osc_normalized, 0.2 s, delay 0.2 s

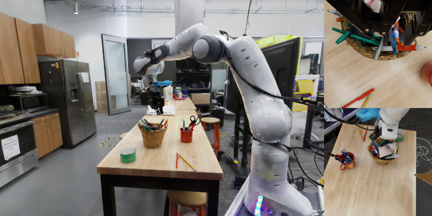R 575 -99 210, -37 -1 -93, 3 -100 0, 30. Camera -57 654 419, 62 -76 -18, -77 -63 -1

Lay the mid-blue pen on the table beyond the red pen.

[-0.002, -0.003, 0.000, 0.000, 0.000, 0.000, 0.33]
